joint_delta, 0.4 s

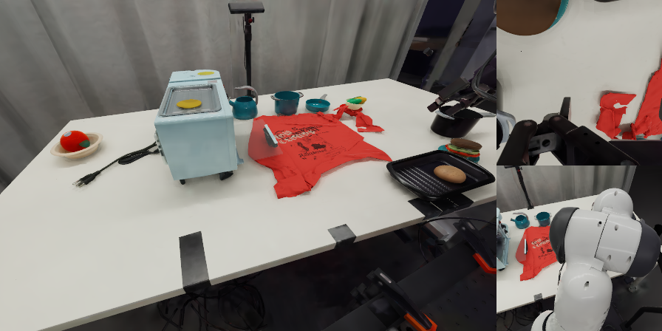R joints -52 20 6 -122 45 144 -69, 458 -391 124, 43 18 -89, 18 94 28, 87. Camera 159 382 404, 72 -30 -62, -41 -91 -3

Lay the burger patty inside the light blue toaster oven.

R460448455422491573387501
